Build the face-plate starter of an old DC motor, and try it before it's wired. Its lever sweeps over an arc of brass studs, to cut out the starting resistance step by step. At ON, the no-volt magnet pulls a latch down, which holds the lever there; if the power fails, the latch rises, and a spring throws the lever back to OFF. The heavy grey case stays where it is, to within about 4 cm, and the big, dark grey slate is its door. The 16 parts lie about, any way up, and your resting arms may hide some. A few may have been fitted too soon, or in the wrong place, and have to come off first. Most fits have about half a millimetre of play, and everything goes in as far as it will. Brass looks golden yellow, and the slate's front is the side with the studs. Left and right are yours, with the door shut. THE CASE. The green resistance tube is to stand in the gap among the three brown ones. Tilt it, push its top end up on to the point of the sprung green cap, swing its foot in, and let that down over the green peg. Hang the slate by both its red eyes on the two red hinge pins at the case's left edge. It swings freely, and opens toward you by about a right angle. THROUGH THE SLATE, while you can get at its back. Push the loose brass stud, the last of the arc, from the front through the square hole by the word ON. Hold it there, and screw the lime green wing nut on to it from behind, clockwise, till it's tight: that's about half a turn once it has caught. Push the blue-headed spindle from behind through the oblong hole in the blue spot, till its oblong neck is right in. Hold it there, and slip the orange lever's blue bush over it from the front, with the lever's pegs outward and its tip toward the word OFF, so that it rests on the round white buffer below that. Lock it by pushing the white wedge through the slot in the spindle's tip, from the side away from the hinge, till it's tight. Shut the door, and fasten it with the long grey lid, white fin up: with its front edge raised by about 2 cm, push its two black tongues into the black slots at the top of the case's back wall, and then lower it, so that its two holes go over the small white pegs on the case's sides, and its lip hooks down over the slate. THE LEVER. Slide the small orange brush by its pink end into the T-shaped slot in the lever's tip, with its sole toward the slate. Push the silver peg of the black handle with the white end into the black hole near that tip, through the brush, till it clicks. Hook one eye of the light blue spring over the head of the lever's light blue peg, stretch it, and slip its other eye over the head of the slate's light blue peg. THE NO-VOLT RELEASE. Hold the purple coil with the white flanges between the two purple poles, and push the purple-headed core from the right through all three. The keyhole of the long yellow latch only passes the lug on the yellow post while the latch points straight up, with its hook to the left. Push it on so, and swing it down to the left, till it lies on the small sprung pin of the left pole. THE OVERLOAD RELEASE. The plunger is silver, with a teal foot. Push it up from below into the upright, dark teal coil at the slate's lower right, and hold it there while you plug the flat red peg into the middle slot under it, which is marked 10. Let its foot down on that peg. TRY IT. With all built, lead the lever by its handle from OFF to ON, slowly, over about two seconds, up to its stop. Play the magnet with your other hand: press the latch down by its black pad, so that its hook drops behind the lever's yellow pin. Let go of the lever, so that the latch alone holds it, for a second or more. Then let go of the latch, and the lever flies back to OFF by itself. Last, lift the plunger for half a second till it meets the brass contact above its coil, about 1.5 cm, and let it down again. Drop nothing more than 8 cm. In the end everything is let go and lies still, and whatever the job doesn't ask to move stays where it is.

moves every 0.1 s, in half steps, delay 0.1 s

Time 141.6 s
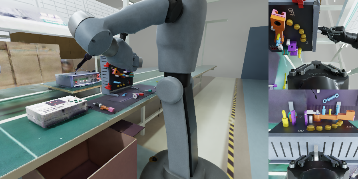C513 R466502553466591523443500418010e569393556 L496504517499496600502400496000e470484358

R502506499510500515491e515510514
R502506499509500513491
R502506499506500508491
hold
hold
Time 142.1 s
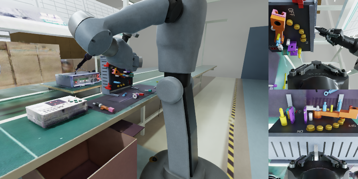C513 R466503553457585530443500418010e572394558 L496504517499496600502400496000e470484358

hold
hold
L490516475492498506514
L480532450483496514507
R500500500499500498491 L479538442479494515505
L490520468488498508500
